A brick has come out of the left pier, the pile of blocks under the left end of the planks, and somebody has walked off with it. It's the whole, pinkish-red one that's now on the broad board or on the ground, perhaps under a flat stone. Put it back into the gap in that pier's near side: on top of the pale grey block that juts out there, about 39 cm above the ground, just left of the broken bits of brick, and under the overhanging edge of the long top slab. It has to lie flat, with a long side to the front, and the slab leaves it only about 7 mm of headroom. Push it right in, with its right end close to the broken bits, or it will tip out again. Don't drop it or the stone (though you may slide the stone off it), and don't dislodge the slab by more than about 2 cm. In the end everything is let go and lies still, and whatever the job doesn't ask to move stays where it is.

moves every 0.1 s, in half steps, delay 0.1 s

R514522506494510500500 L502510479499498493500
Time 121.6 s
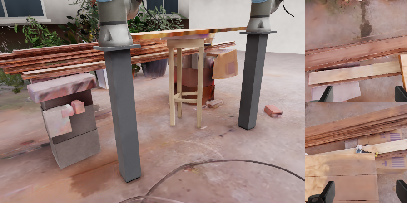C521 R639417703474587542586501550088 L399420561476587543586499550088

R527546510490520499500 L502522456497496486500
R551586517483538497500 L505538419496492476500
R564608521480550497500 L507546400496488470500
R579628523475560497500 L512554378496486465500
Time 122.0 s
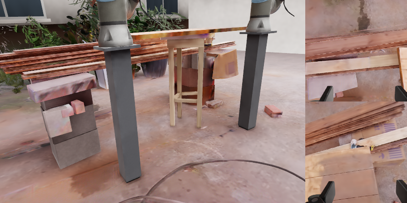C521 R647430706484591539595504531088 L400426548487591540583489554088

R582632523475562497500 L513558374499486462500
R583636519475562497500 L519556369502486462500
R583638519476562496500 L523556367504486462500
R583638513476562496500 L529554364507486462500
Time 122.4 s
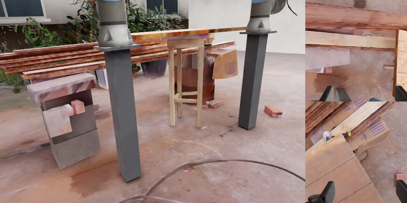C521 R660452709497596529600504496088 L403435528503592539574472561088

R583638510476564496500 L535552364513486462500
R585638506477564494500 L544548363517484463500
R583638505477564494500 L552546362520484466500
R583636502477564494500 L561546363523484469500
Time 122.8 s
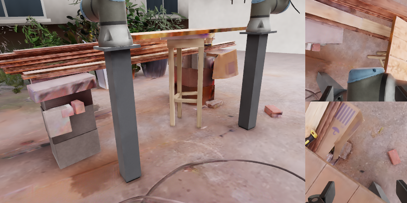C521 R678481711510599510588496452088 L411445499522584549557448564088

R583634499477564494500 L568546365526484472500
R582634495479564493500 L578548372530482476500
R581634493482562493500 L585548376531480478500
R578632490483562494500 L595552386533478482500
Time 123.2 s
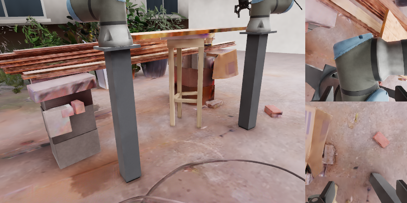C521 R693505711515599492561484422088 L425454475528570566540429558088

R579632489483562494500 L601554392533478485500
R576632486484562493500 L609558403533478487500
R575630488486560491500 L612560411533478487500
R572628485486558491500 L619566424531476492500
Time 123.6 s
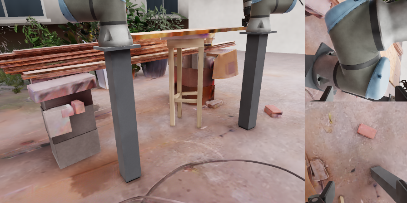C521 R705527709513597478531475408088 L442463458524554581526416548088

R572630485487558493500 L622572433530476493500
R568630483489558491500 L628576444528476494500
R567630482490558493500 L629578451528478494500
R562628478492556491500 L630580458525478497500
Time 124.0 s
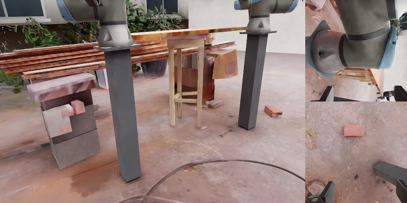C521 R720553705507594465489466407088 L467478445511534593515407532088

R561630476493554490500 L629582462523478497500
R554632475493552487500 L629586471521478499500
R551632475493552487500 L630586475520478497500
R547634471494550486500 L632590482518478499500
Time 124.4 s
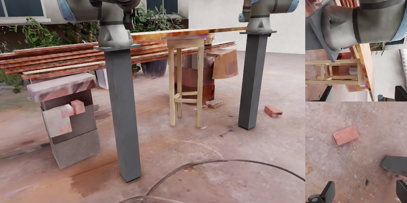C521 R730577701501592460456464418088 L491494439498520598510403520088

R545634469497550486500 L630590484517480497500
R543636466499548484500 L629592491516480499500
R540634466497548483500 L627594492516482499500
R537636463497548483500 L627596498513482499500
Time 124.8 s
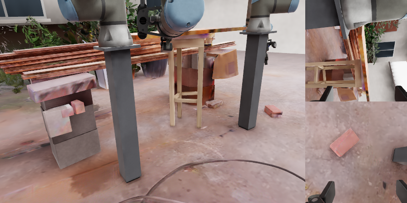C521 R737599696497591459432468434088 L512508437487511599507401512088

R536636462499548482500 L627596498513482499500
R534636461500546483500 L626596502510482499500
R533636462501546482500 L626598505510482499500
R533636459501546482500 L623600510508484497500
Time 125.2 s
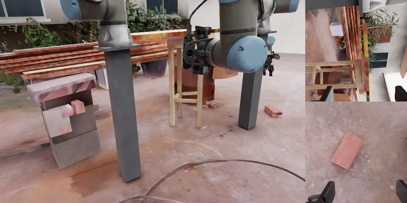C521 R744624689495591460412477458088 L536526437476504597505400506088

R531636458502548479500 L624600512508484497500
R530634456503546480500 L619598515506486497500
R528630458503546480500 L616596515504486496500
R524614462503538483500 L598584516504488496500
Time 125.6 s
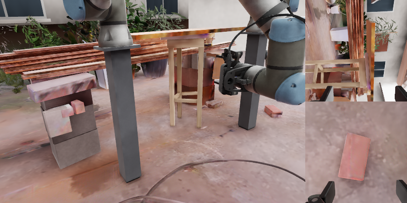C521 R749649682495593463402489486088 L558544439466500594503400502088

R520598466503534483500 L585574515504490496500
R514572475503524489500 L559554512501494499500
R511556480503520492500 L547542510500494497500
R506528489501510496500 L523520506
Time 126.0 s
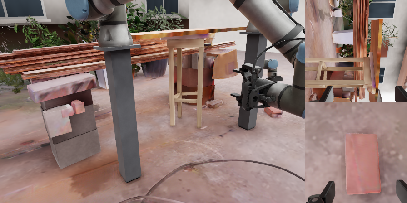C521 R753667676497594466400499507088 L574557441460500592501400500088

R501512493 L510510504
hold
hold
hold
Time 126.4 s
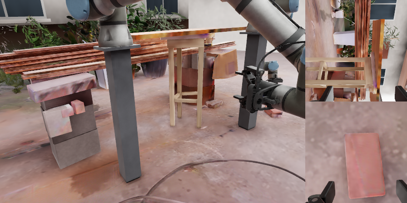C521 R754668675497594466400500509088 L575558442459500591500400500088

R497520494500498500500
R496540490500494500500
R494560486500492500500
R493566484500490500500
R493558484500492500500
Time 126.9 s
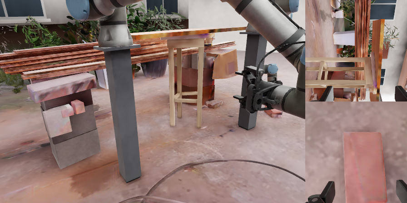C521 R753676674498594466400500505088 L575559442459500591500400500088

R494546489499494501500
R497522494
R499510499
hold
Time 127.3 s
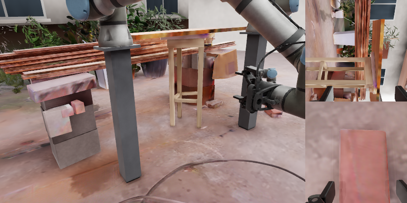C521 R752683672499594465400500502088 L575559442459500591500400500088

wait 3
R500506494
R500514492501500499500
R503514492
R503512494
R503508497
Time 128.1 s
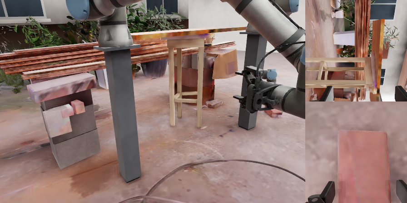C521 R752685671499594466400500502088 L575559442459500591500400500088

R500508497
R500506497
R501506496
R501506496
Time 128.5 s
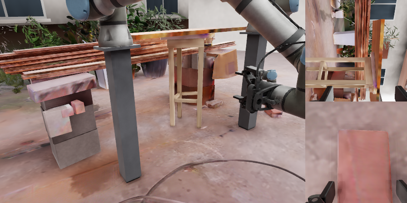C521 R752686670499594466400500502088 L575559442459500591500400500088

R501508496
R500508497
R500506497
R500506497
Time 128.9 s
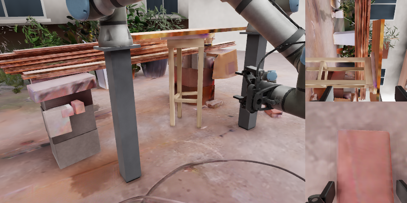C521 R752687670499594466400500502088 L575559442459500591500400500088

R501506496
R501508496
R501508496
R501510496
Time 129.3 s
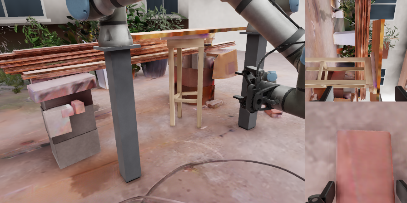C521 R752689669499594466400500502088 L575559442459500591500400500088

R501512496
R500512494
R500512494
R500512494
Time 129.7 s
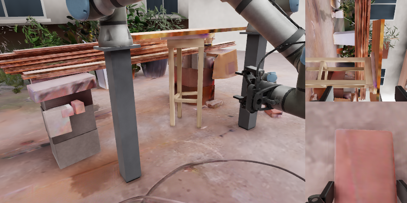C521 R752691669499594466400500502088 L575559442459500591500400500088

R501514496
R501514493
R501514493
R501514493
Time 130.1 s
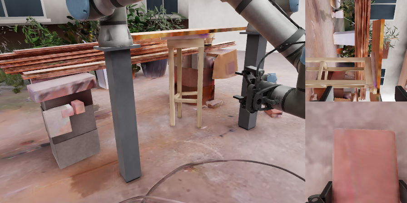C521 R752693668499594466400500502088 L575559442459500591500400500088

R500506497
hold
R500494500500500500460
R503492506500500500460
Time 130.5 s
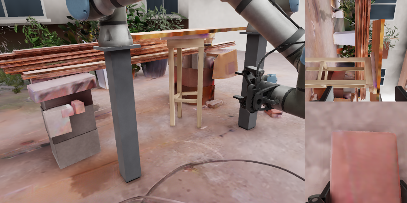C521 R752694667499594466400500502088 L575559442459500591500400500088

R503492506500500500460
R501496504500500500460
R503496506501500499460
R503496506501500499460
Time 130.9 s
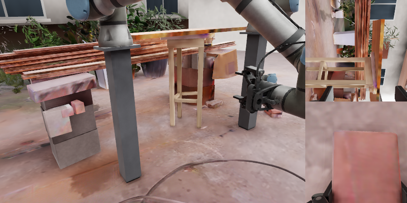C521 R752694667499594466400500502082 L575559442459500591500400500088

R503496506
R503498506
R503498503
hold
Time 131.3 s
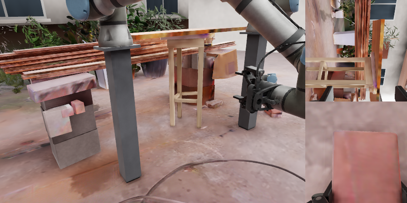C521 R752693667500594466400500502082 L575559442459500591500400500088

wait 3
R500474500
R500446500
R499410479504508504490
R497394458507518507490
R490398408506524511490
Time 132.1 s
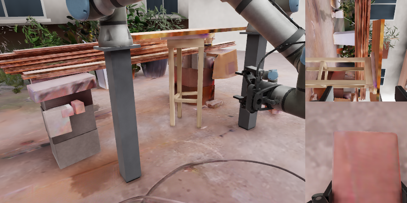C521 R752680664496595468400498507082 L575559442459500591500400500088

R486414381504524510490
R481432356501524510490
R479436357500524508490
R477442354500522508490
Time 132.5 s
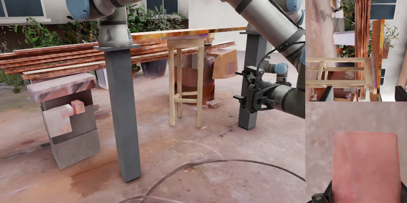C521 R749667643487595471402493520082 L575559442459500591500400500088

R472442353501522507490
R467444353501522507490
R464444356501522507490
R460444357501520507490
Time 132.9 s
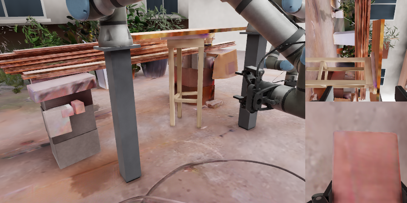C521 R744656616478594474407488534082 L575559442459500591500400500088

R457444357503520506490
R450444358503520506490
R445444360501520504490
R437444365501520504490
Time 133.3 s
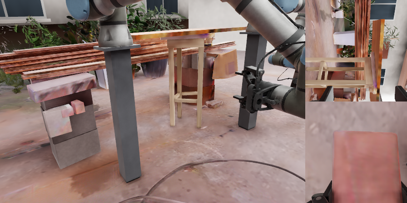C521 R736645590472593478412484546082 L575559442459500591500400500088

R433442367501520504490
R426442371503520503490
R420442374503518500490
R410442381503516500490
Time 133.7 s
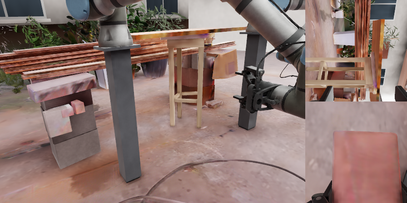C521 R722633562467593484420482557082 L575559442459500591500400500088

R403442385501516499490
R396442392501514499490
R390442398500514497490
R386442405499512496490
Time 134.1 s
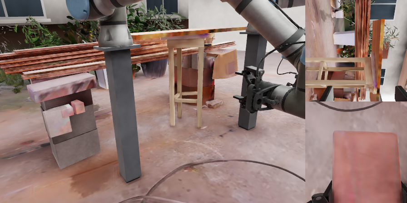C521 R706624544467594488425482564082 L575559442459500591500400500088

R383442408499512496490
R377442413499510496490
R376442417497510497490
R372442424497508497490
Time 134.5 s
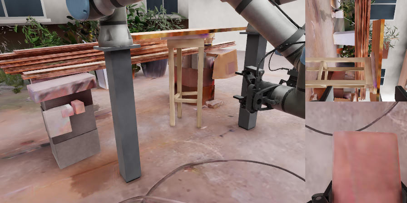C521 R684613527468594489429484569082 L575559442459500591500400500088

R370442426496508496490
R367440432496506496490
R366442433496506496490
R366442436
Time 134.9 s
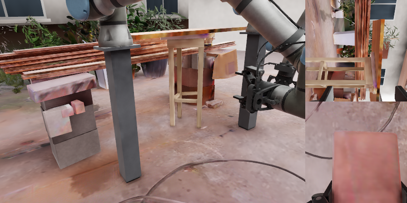C521 R660602514470595488432488573082 L575559442459500591500400500088

R365442437494502497490
R363440441494502497490
R362442443494502497490
R360440444494500497490
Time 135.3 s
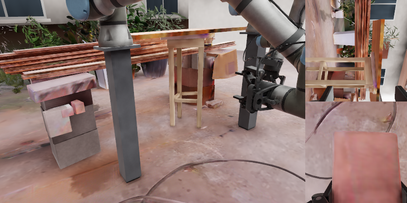C521 R631590501472595486434491574082 L575559442459500591500400500088

R360440447494498497490
R360438450494498497490
R360438450494498497490
R359438454493496499490
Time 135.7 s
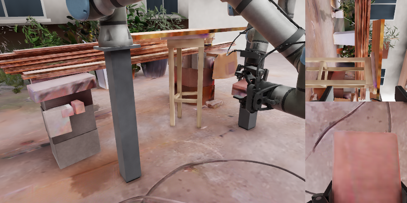C521 R605579492474595483433495574082 L575559442459500591500400500088

R359438454493496499490
R360438458496494499490
R366436458496494499490
R383444467496494499490
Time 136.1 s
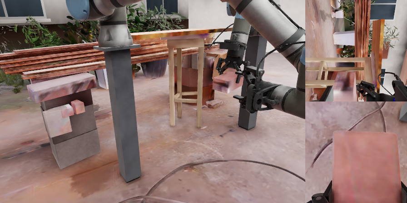C521 R583570486475595480430497572082 L575559442459500591500400500088

R401452471494496500490
R428466478
R442470481497498500490
R470484490
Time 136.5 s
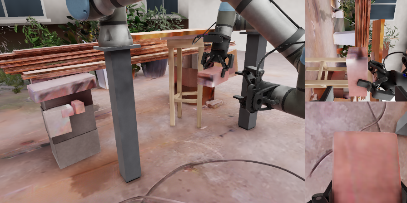C521 R566562481476594477429499570082 L575559442459500591500400500088

R486490494
R500498497
R500498497
R500498497
R500498497
R500498497
hold
L491500517
L484502535
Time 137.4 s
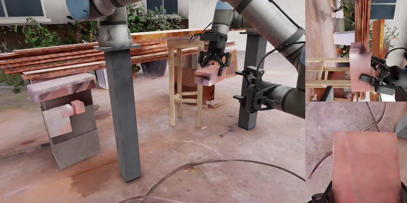C521 R563560480476594476428500570082 L574559442459500591500400500088

L473500569
L467498586
L460498599500502500500
L460498599
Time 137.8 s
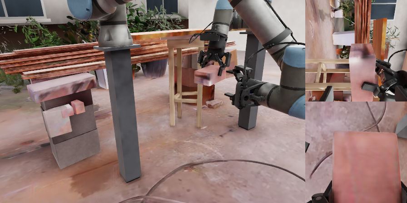C521 R563560480476594476428500570082 L569559455459500591500400500088

L466498588
L471496576
L480498554
L483496542
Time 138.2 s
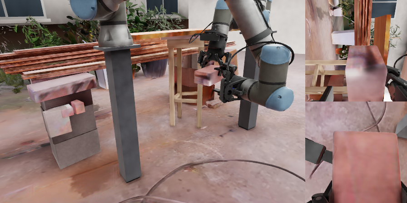C521 R563560480476594476428500570082 L563559470460499592501400500088

L493498521
L497496508
hold
hold
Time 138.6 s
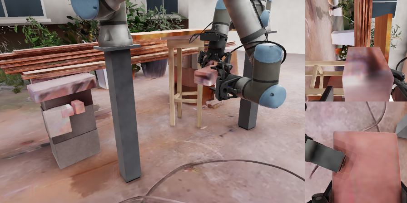C521 R563560480476594476428500570082 L561559474460500592501400500088

L503496497
L503494497
L503494497500500500460
L501496499500500500460
L500498500500500500460
L500500500500500500460
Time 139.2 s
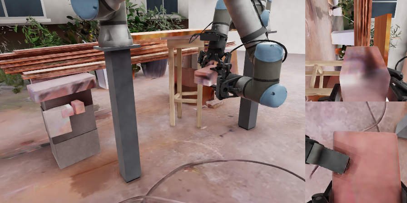C521 R563560480476594476428500570082 L561559474460500592500400500057

L500498500500500500460
L500500500500500500460
L500500500500500500460
hold
